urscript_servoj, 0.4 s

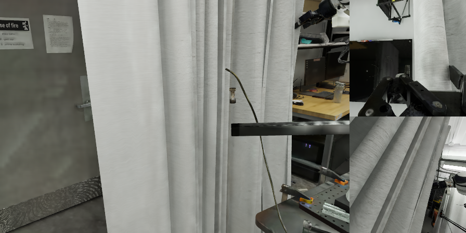R joints 20 -41 -45 -134 5 157 -39, 515 -259 585, 86 5 -51, -6 100 -1, 69. Camera -302 865 548, 83 -47 -30, -50 -87 0
servoj([0.3567, -0.7166, -0.7873, -2.3463, 0.0958, 2.7451, -0.6891])
rq_move(55)

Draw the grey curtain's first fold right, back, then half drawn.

servoj([0.2296, -0.8542, -0.7096, -2.3738, 0.0651, 2.6160, -0.6760])
rq_move(0)
